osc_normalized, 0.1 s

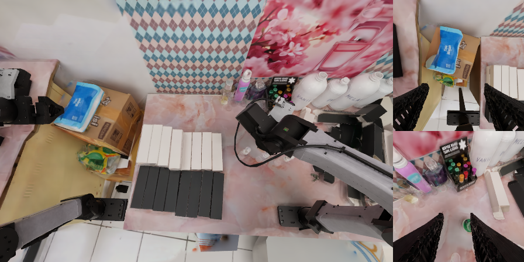R 323 -241 169, 63 -36 -68, -51 -86 -2, 45. L 274 445 314, 49 1 -87, 1 -100 0, 94. Camera 67 -3 705, 36 3 -93, 3 -100 -2

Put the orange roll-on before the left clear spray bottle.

[0.050, -0.035, -0.007, 0.027, 0.052, -0.035, 0.03, 0.000, 0.000, 0.000, 0.000, 0.000, 0.000, -1.00]
